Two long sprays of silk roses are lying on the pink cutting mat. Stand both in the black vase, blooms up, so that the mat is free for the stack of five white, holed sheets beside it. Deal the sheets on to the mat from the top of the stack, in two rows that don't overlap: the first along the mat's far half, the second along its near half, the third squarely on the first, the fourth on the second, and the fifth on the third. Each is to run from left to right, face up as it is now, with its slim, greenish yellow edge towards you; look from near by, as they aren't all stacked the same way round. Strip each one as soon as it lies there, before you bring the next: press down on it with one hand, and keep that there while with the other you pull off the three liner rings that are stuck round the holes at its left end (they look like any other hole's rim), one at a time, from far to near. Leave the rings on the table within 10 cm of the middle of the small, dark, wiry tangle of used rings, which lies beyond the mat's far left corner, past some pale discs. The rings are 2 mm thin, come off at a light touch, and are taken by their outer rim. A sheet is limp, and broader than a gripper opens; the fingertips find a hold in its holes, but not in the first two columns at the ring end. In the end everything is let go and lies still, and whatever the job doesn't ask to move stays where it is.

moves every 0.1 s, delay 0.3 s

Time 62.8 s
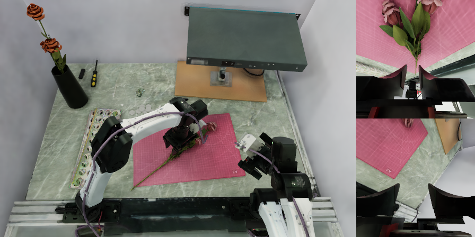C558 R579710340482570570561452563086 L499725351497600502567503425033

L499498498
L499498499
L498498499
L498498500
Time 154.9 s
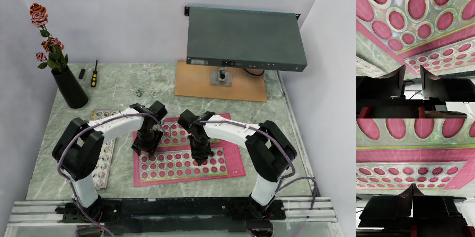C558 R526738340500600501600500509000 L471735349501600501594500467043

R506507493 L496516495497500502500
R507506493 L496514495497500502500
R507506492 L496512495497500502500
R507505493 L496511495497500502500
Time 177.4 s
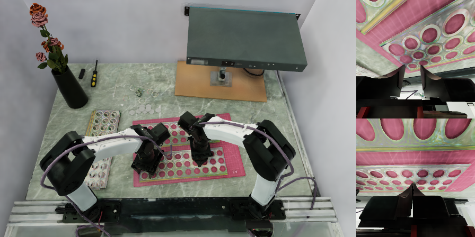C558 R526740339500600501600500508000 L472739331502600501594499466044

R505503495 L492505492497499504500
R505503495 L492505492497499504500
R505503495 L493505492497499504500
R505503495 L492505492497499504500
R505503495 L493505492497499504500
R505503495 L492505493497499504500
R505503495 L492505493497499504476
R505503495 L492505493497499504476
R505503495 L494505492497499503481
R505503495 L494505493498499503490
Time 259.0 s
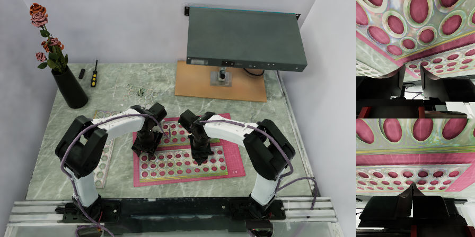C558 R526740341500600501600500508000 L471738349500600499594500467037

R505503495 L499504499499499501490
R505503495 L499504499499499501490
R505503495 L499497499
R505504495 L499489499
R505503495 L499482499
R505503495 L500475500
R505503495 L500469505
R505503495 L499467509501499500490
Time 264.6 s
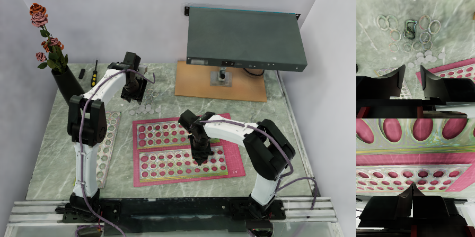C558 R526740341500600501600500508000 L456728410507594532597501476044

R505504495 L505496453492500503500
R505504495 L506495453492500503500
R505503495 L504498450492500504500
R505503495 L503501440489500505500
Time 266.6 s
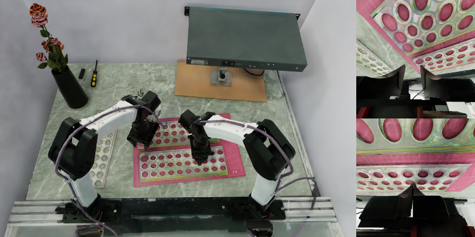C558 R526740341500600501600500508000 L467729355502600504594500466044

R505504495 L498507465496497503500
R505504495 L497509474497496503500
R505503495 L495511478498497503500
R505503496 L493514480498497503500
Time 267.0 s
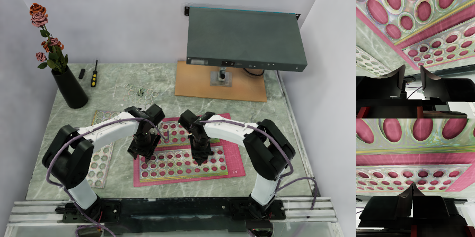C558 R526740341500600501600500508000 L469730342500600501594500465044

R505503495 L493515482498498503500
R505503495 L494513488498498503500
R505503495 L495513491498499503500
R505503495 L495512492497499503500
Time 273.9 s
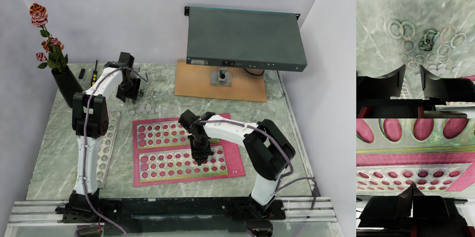C558 R526740341500600501600500508000 L447738419503596529599501485044

R506503496 L500491507504500499500
R506503496 L501485497
R506503496 L502477489500501500500
R506504496 L505475474497501501500
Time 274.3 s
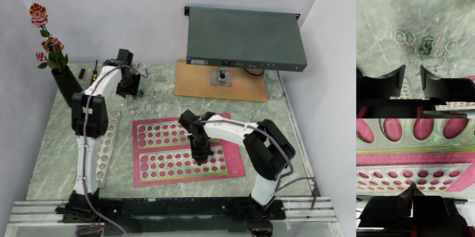C558 R526740341500600501600500508000 L447734424505594535599501485044

R506503496 L508473459496502501500
R506503496 L508476459495502501500
R506503496 L510484453494502502500
R506503496 L514492453494503502500
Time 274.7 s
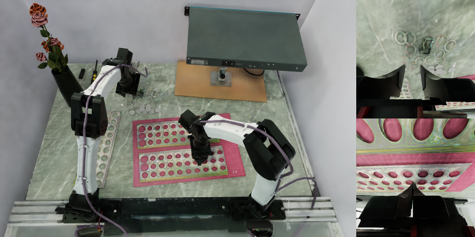C558 R526740341500600501600500508000 L446732423505593535599501485044

R506503496 L514501443491503503500
R506503496 L511499457493502502500
R506503496 L510495461495501502500
R506503496 L509495458495500502500
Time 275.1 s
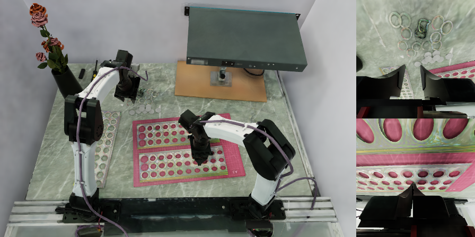C558 R526740341500600501600500508000 L448728411505595531598501482044

R506503496 L509498446493500503500
R506503496 L509497457495500502500
R506504496 L509496458495500502500
R506503496 L508497456495500503500
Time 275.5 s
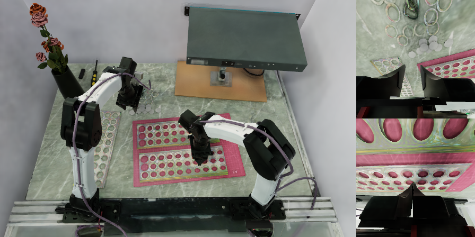C558 R526740341500600501600500508000 L451728400505597525598500478044

R506503496 L508500446492500503500
R506503496 L507499456494500503500
R506503496 L506498456494500503500
R506503496 L505500453493499504500
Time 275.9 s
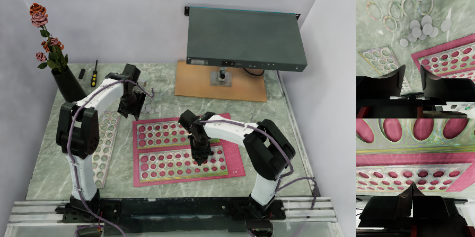C558 R526740341500600501600500508000 L455728389505598521597500475044

R506503496 L505503443491500505500
R506503496 L504501453492500504500
R506503496 L503501452492500504500
R506503496 L501501451492499505500
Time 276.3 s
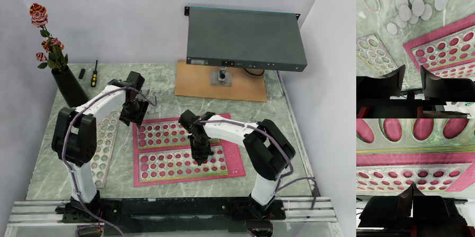C558 R526740341500600501600500508000 L458728379505598517596499473044

R506504496 L502503441490499505500
R506503496 L501501451492499505500
R506503496 L502501451492499505500
R506504496 L500502449491499505500
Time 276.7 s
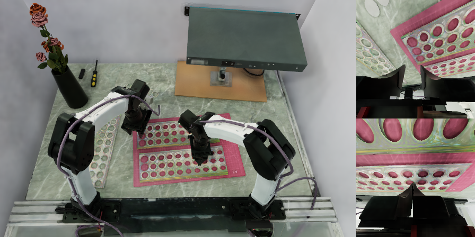C558 R526740341500600501600500508000 L461728368505599512595499470044

R506504496 L501504440490500506500
R506503496 L502504436489500506500
R506503496 L502504437490499506500
R506503496 L498504448492498505500
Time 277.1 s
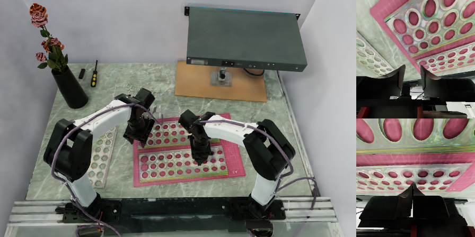C558 R526740341500600501600500508000 L464728357504600508595499468044

R506503496 L498506451493497505500
R506503496 L498508453494496504500
R506503496 L498510452495496504500
R506503496 L499511454496496504500
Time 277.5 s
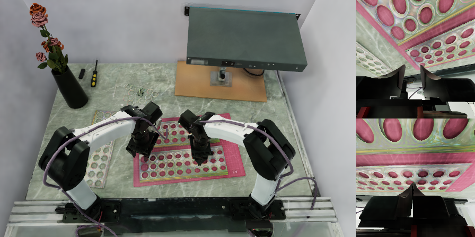C558 R526740341500600501600500508000 L468729344502600503594499465044

R506504496 L498512464497496503500
R506503496 L497513473497496503500
R506503496 L495515482498496503500
R506503496 L493516486498497504500
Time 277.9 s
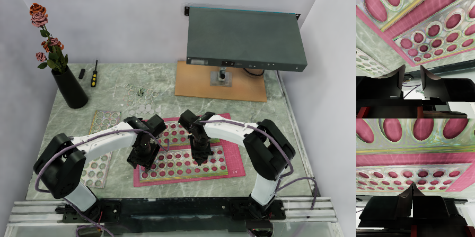C558 R526740341500600501600500508000 L470731332501600501593499464044

R506503496 L494515489498497504500
R506503496 L493515491497498504500
R506503496 L493515492497498505500
R506503496 L493517492496498506500
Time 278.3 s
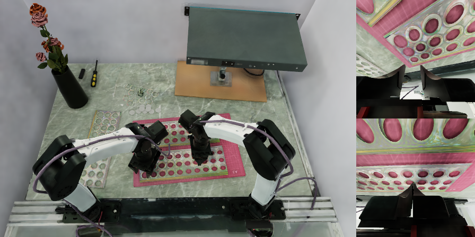C558 R526740341500600501600500508000 L471733330502600501594499466044

R506503496 L491515491496499506500
R506503496 L491514492496498506500
R506504496 L492513493496498505500
R506503496 L491512493496499505500
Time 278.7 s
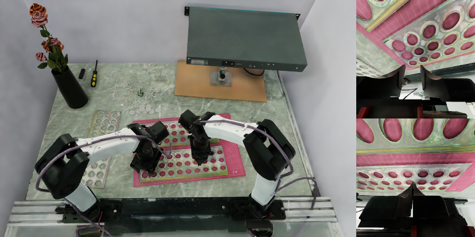C558 R526740341500600501600500508000 L472735331503600502594498467044

R506504496 L491511492496499506500
R506503496 L491509491496499505500
R506503496 L491507490496499505500
R506503496 L491506490497499505500
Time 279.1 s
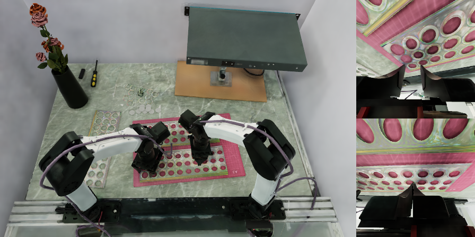C558 R526740341500600501600500508000 L473737332503600502594498467044

R506504496 L490506490497499505500
R506503496 L490506490497499505500
R506503496 L490506491497499505500
R506503496 L490506491497499505500
R506503496 L491506491497499504500
R506503496 L492505493497499504500
R506503496 L492505493497499504476
R506503496 L492505492497499504476
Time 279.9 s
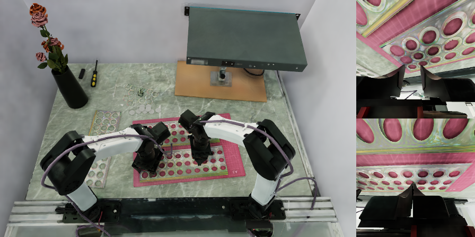C558 R526740341500600501600500508000 L473738332502600502594498467044

R506503496 L493505493497499503482
R506504496 L494505494497500503490
R506503496 L494505494497500502490
R506504496 L494505494497500502490
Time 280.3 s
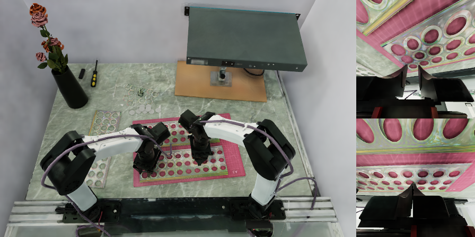C558 R526740341500600501600500508000 L472738332501600502595500468030

R506504496 L495497495497500502490
R506504496 L496490495498500502490
R506504496 L497482495497500502490
R506503496 L498475496497500502490
R506504496 L498469502498500502490
R506504496 L497467507
R506504496 L495471521502500500490
R506504496 L493476535505500499490
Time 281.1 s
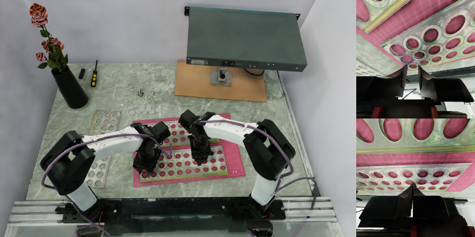C558 R526740340499600501600501508000 L472736331500600500595500468030

R506504496 L494482536506501498490
R506504496 L495486542507502498490
R506504496 L495489545507503498490
R506504496 L495489552509503498490
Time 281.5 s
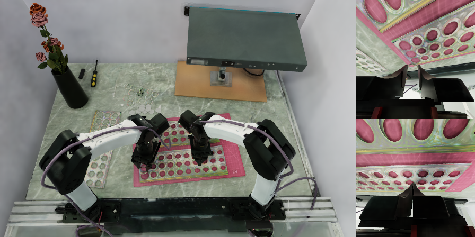C558 R526740340499600501600501508000 L471730338500600500596500472030

R506504496 L494489557510502498490
R506504496 L495488558511503498490
R506504496 L495488559512503497490
R506503496 L495488560512503497490
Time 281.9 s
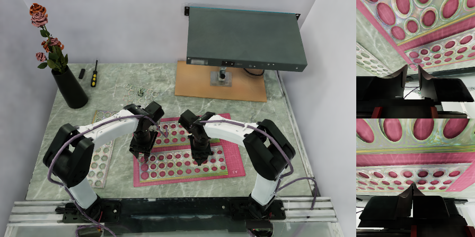C558 R526740340499600501600501508000 L468729347500600502596500473030

R506503496 L495488561512503497490
R506504496 L496487562513503497490
R506504496 L496487562513503497490
R506503496 L495487561513502497490
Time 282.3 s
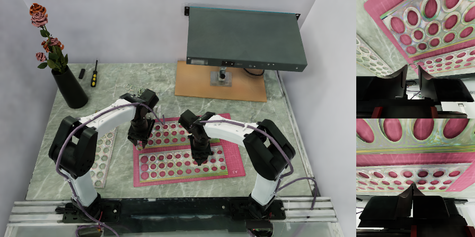C558 R526740340499600501600501508000 L465729362501600507597501475030

R506503496 L494486562513502497490
R506504496 L494487563513502497490
R506504496 L494486562513502498490
R506504496 L494485562513502498490
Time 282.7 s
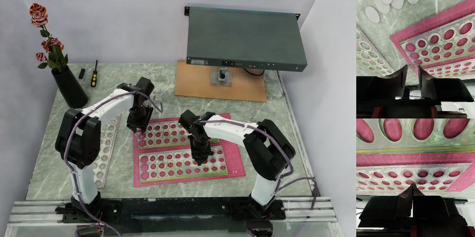C558 R526740340499600501600501508000 L463729375503599513597500476030

R506504496 L494485561513502498490
R506504496 L493485561513502497490
R506504496 L493485560513501497490
R506503496 L493487560512501497490
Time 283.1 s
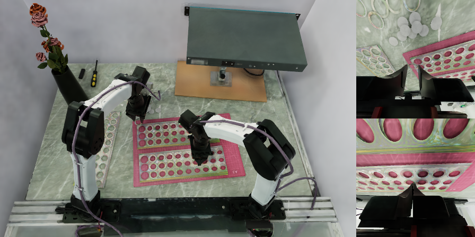C558 R526740340499600501600501508000 L461729390504598519597500477030

R506504496 L493488560512501498490
R506504496 L495488547510502498490
R506504496 L496494535508503499490
R506504496 L496498527506503499490
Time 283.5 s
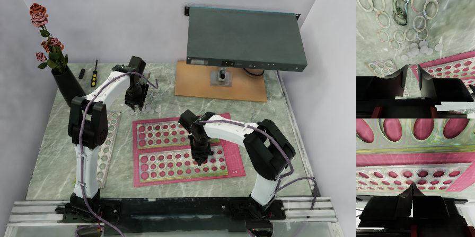C558 R526740340499600501600501508000 L458729406505596527598501479030

R506504496 L498502527506503499490
R506504496 L498504528506503498490
R506504496 L499501525506503498490
R506504496 L500495524507502498490
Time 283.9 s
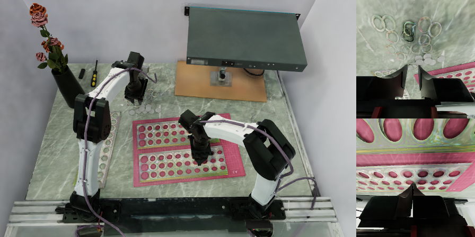C558 R526740340499600501600501508000 L457732414505595529598501480030

R506504496 L501488523509502498490
R506504496 L502484521509502498490
R506504496 L502483519509503498515
R506504496 L502483518508502498515
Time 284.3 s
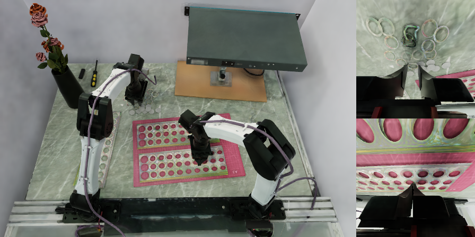C558 R526740340499600501600501508000 L456737416504596527598501479030

R506504496 L502483518508502498513
R506504496 L502483518508502498500
R506504496 L502485516507502498500
R506504496 L501490511505502498500
